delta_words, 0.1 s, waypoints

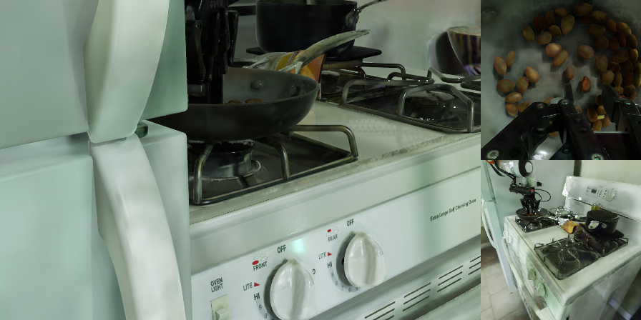R -34 145 640, -1 100 0, -29 0 -96, 36. Camera 209, 0 30 95, 100 0 0

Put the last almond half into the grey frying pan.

R up 16 tipaway 0 open 11
